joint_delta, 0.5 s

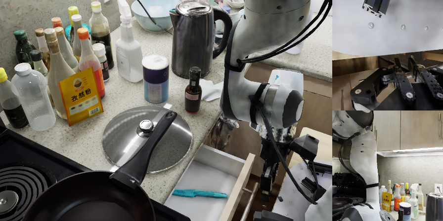R joints 0 26 -21 -163 69 147 -93, 161 -62 -74, -17 44 -88, 2 90 44, 22. Camera 166 477 669, 37 -64 -68, -86 -50 0

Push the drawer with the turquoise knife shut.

R473552519529550497427501
